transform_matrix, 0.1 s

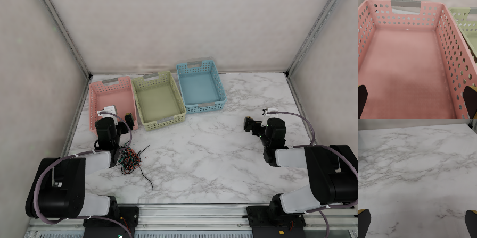R 384 -313 74, 90 -10 -43, -12 -99 -1, 93. L 385 328 104, 91 16 -38, 20 -98 6, 93. Camera -94 39 834, 54 1 -84, 0 -100 -2
right matrix: 0.423 -0.119 0.898 0.384 -0.059 -0.993 -0.104 -0.313 0.904 -0.009 -0.427 0.074; gripper: 0.093
left matrix: 0.357 0.201 0.912 0.385 0.132 -0.978 0.164 0.328 0.925 0.062 -0.376 0.104; gripper: 0.093

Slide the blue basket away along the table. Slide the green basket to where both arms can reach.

right matrix: 0.445 -0.104 0.890 0.386 -0.055 -0.994 -0.089 -0.311 0.894 -0.009 -0.448 0.084; gripper: 0.053
left matrix: 0.359 0.194 0.913 0.380 0.129 -0.979 0.158 0.327 0.925 0.061 -0.376 0.111; gripper: 0.053
